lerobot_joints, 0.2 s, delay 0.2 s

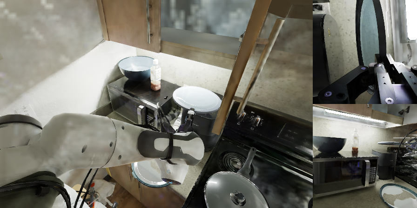R joints -5 -15 -23 -146 132 122 -57, 579 -161 396, 97 19 14, -12 -8 99, 11. Camera -5 -322 883, 68 42 -61, 53 -85 0
{"j1.pos": -5.0, "j2.pos": -15.3, "j3.pos": -23.4, "j4.pos": -145.7, "j5.pos": 132.1, "j6.pos": 121.7, "j7.pos": -56.8, "grip.pos": 12}

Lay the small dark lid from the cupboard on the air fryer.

{"j1.pos": -4.8, "j2.pos": -1.8, "j3.pos": -24.8, "j4.pos": -137.8, "j5.pos": 136.1, "j6.pos": 113.0, "j7.pos": -59.8, "grip.pos": 0}
